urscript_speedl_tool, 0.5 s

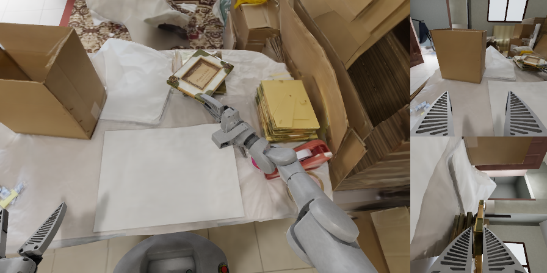R 36 683 543, -64 8 76, -5 -100 6, 19. L -367 563 102, -11 38 92, 99 -2 13, 119. Camera 779, 5 87 49, 100 -6 0

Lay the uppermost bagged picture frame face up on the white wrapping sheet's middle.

speedl(in_tool([0.090, 0.032, -0.031, -0.06, -0.18, 0.00]), a=5) # right
rq_move(255) # right
speedl(in_tool([0.000, 0.000, 0.000, 0.00, 0.00, 0.00]), a=5) # left
rq_move(3) # left
